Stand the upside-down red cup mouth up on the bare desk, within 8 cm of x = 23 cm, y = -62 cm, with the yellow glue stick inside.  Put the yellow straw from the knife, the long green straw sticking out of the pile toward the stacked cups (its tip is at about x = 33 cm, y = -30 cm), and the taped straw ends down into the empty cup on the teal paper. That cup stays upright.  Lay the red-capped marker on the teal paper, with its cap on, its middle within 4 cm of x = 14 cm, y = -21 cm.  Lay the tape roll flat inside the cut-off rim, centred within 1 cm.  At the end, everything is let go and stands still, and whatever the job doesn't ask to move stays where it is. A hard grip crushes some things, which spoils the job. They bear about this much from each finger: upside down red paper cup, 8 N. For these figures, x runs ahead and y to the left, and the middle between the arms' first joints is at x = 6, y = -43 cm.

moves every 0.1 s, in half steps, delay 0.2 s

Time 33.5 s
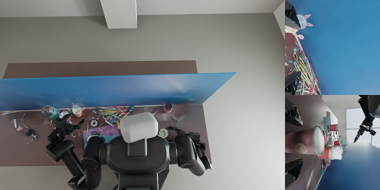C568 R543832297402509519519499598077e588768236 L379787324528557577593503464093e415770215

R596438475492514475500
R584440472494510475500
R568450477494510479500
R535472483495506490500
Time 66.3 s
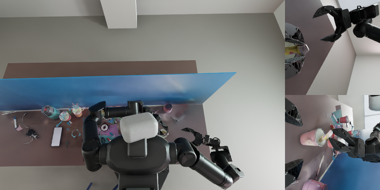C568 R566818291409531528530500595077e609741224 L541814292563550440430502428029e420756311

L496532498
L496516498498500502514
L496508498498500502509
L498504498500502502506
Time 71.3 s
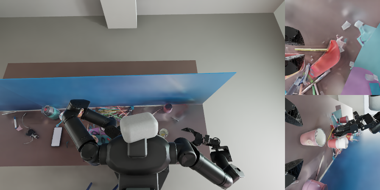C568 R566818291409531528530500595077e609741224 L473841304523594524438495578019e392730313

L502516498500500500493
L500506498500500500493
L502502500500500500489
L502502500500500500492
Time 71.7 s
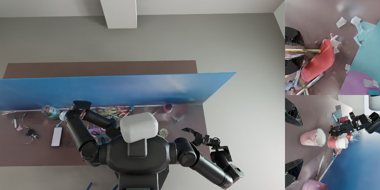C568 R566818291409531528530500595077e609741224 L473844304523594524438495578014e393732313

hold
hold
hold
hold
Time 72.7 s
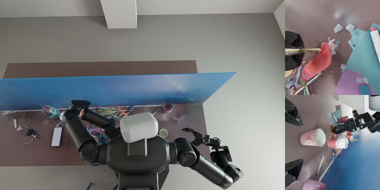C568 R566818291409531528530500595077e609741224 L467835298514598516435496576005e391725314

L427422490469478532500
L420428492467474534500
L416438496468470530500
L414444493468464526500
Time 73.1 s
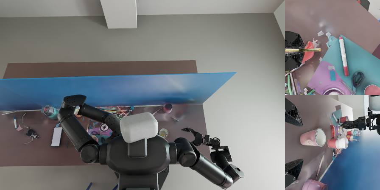C568 R566818291409531528530500595077e609741224 L451820291489599489424499565005e387713313

L411452489468458522500
L409458485468454520500
L411468483469450516500
L413474483471448510500
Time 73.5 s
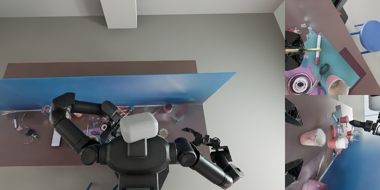C568 R566818291409531528530500595077e609741224 L433810287482590460408499540005e378706304

L415480483473446506500
L419484482476444504500
L423490480480440500500
L427494480482440499500
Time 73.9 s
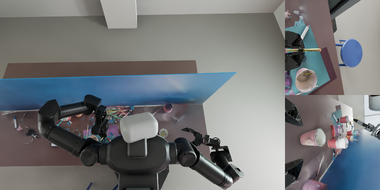C568 R566818291409531528530500595077e609741224 L418805283496580440400500507005e368707289

L431498481486440497500
L433504483488440495500
L451506486492448495500
L461506491494458498500
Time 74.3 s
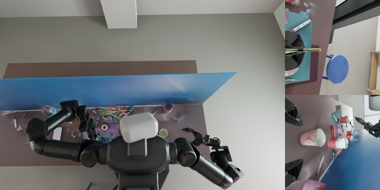C568 R566818291409531528530500595077e609741224 L402804279527572436408500461005e360714266

L482502497498478496500
L494502502500494498500
hold
hold
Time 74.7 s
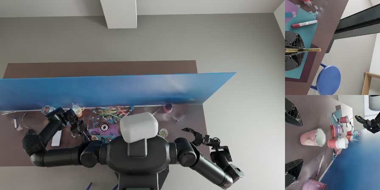C568 R566818291409531528530500595077e609741224 L399805278537570439414500449005e360719256

hold
hold
L500516500
L500534502
L494552500
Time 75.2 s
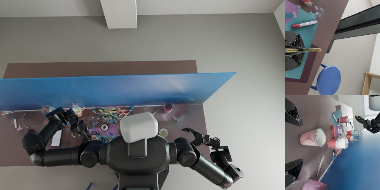C568 R566818291409531528530500595077e609741224 L399807279538570440414502448005e360716262

L492564495
L489560491496504504500
L492556493
L496542500
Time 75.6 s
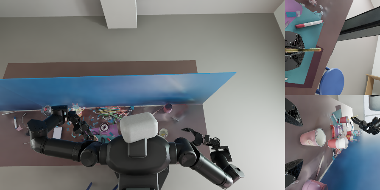C568 R566818291409531528530500595077e609741224 L399818279538570440414501448005e362713275

L496528500
L498512502500500502513
L500502500500500502513
L502500502502500500510
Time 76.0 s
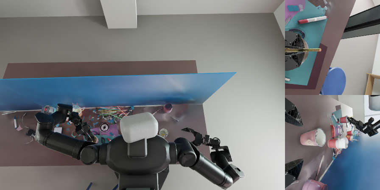C568 R566818291409531528530500595077e609741224 L398824278536570439414500449010e364715282

hold
hold
hold
hold
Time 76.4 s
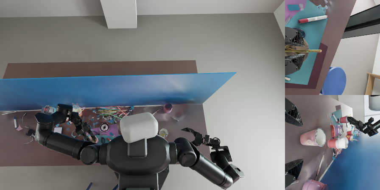C568 R566818291409531528530500595077e609741224 L398824278536571439414500449017e364714281

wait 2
L495482510
L489464517
L496448532504498502500
L505442540508494505500
L540458557521484512500
L565476567531476518500
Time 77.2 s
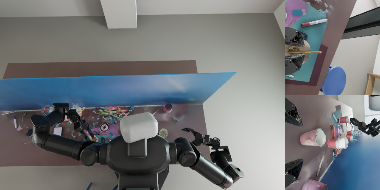C568 R566818291409531528530500595077e609741224 L398814286534575444416498446017e362716269

L602490576537474517500
L611504589540472521500
L604512584538472529500
L599516568530476526500
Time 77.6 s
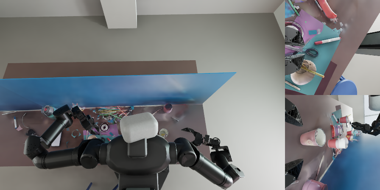C568 R566818291409531528530500595077e609741224 L412814300529590468428498431017e360721256

L564510531517490517500
L539514519510492521500
L538522523511490519500
L542528527512494529500
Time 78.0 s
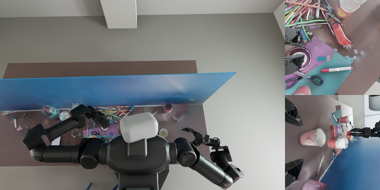C568 R566818291409531528530500595077e609741224 L428818315517598490442502418017e363710274

L545524518509492519500e557498617
L566526531510492521500
L544524523507490515500
L571528538513492517500
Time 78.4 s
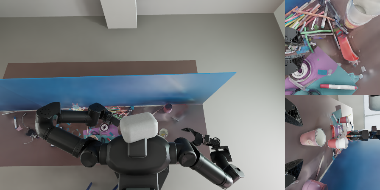C568 R566818291409531528530500595077e609741224 L435823321500600499450500413017e377706301

L557536543514482525500
L579534540512490521500
L547522518505494510500
L524508502
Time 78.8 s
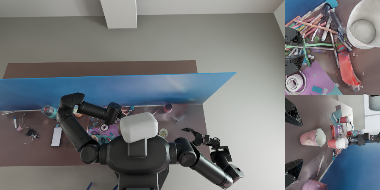C568 R566818291409531528530500595077e609741224 L444828329485599507459500409017e391715316

hold
hold
hold
L500520500
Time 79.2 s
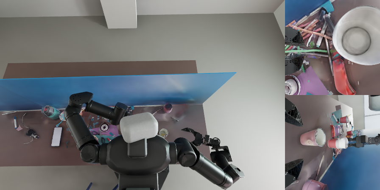C568 R566818291409531528530500595077e609741224 L447830330484598508459501409017e399721320

L500538500
L498554496
L498560494
L496548494
L498532496
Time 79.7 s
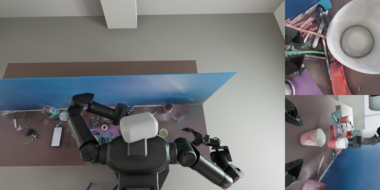C568 R566818291409531528530500595077e609741224 L448838330485598508459501409017e400725320

L498516498498500500493
L498508496498502500493
L498504498500502500490
L498502500500500500493
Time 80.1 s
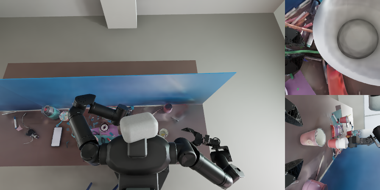C568 R566818291409531528530500595077e609741224 L447842329485599507459500409011e401728319

Le506494504
Le506494504
hold
hold
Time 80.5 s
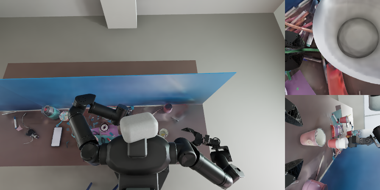C568 R566818291409531528530500595077e609741224 L447842330485599507459500409005e401727320

L500500498500500500506
hold
L500486498500500500508
L498470498
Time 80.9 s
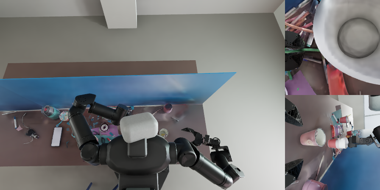C568 R566818291409531528530500595077e609741224 L447842329485599507459500409005e400726319

L489444487497498490500
L480426478493496481500
L457416459487494467500
L440414441481494456500
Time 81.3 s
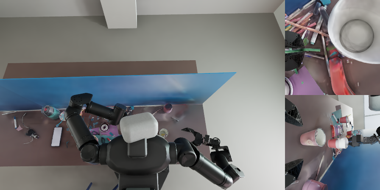C568 R566818291409531528530500595077e609741224 L445831325495600502459500409006e386717307

L421418430480488452500
L429430438483486455500
L455458454489488467500
L463460457489486461500
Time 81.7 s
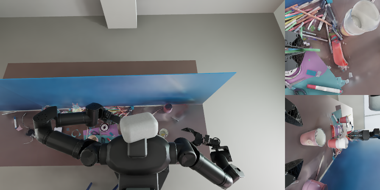C568 R566818291409531528530500595077e609741224 L433816312523597489461499408006e365711277

L470468470492492471500
L450460468491486463500
L436442441486490449500
L413446437484482445500
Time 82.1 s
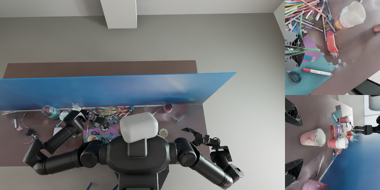C568 R566818291409531528530500595077e609741224 L425806300552583480464500407006e364727238

L415452435484484445500
L417460435484484447500
L432474445485488457500
L448486452487492465500e486484519
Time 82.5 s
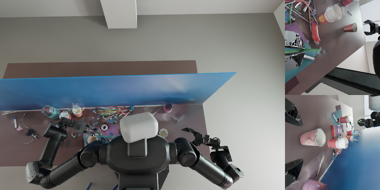C568 R566818291409531528530500595077e609741224 L411796287580556477471502404006e368731226

L474494478493494481500e484480519
L489506489
hold
hold
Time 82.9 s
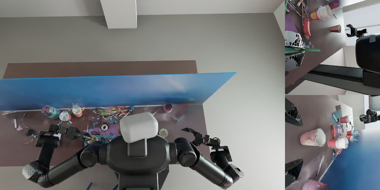C568 R566818291409531528530500595077e609741224 L405794281588542478476500403006e367730227

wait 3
L500518504
L500536506
L498558502e486508547
L498572500e486514557
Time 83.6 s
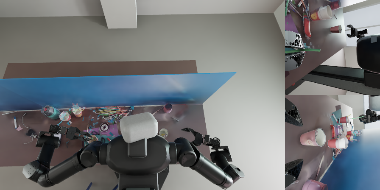C568 R566818291409531528530500595077e609741224 L405799282588542479476502403006e367732231

L495572492
L496566494
L500548500
L502534500e500516526
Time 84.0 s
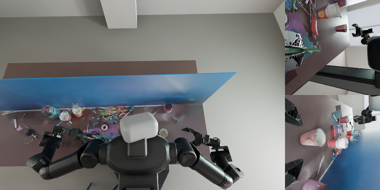C568 R566818291409531528530500595077e609741224 L404812282588542478475500403006e366736238

L502516500500500500514e490492529
L496506496498502502513
L498502498498502500509
hold
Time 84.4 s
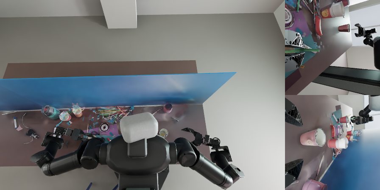C568 R566818291409531528530500595077e609741224 L404815282588542478475501403016e366738241

hold
hold
hold
L484486503
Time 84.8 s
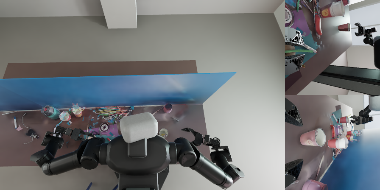C568 R566818291409531528530500595077e609741224 L404815282588542478475500403017e366738242

L467472507
L437460515502496504500
L414452519502492506500e475446534
L394456522501486512500e479452536
L384466515499486516500
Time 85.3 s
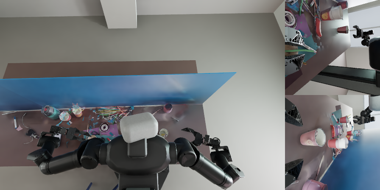C568 R566818291409531528530500595077e609741224 L393807286589542483480502402017e364733245

L402472517501486512500
L421480516501488510500
L454494498498496506500
L483502491
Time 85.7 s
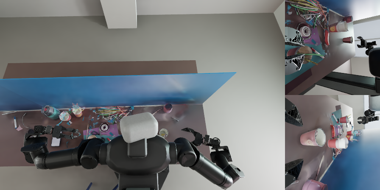C568 R566818291409531528530500595077e609741224 L372800290586550494492502400017e361726251

L496502494
hold
hold
hold
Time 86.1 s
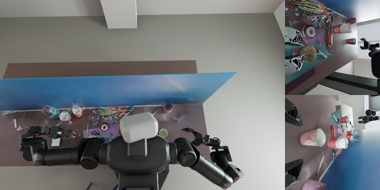C568 R566818291409531528530500595077e609741224 L372800289586551493492500400017e361724254

hold
hold
hold
hold
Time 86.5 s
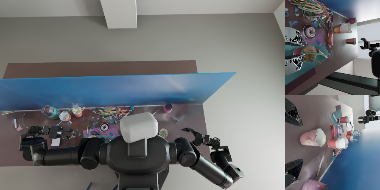C568 R566818291409531528530500595077e609741224 L371800289586551493492500400017e361724254

hold
hold
hold
hold
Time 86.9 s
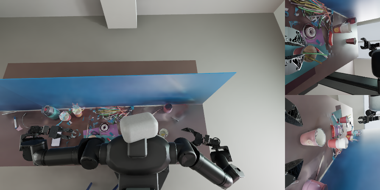C568 R566818291409531528530500595077e609741224 L371800289586551493492500400017e361724254

hold
hold
hold
hold
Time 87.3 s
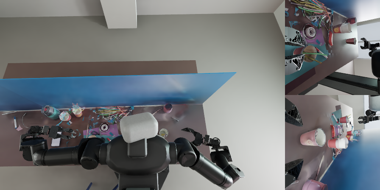C568 R566818291409531528530500595077e609741224 L371800289586551493492500400017e361724254

done
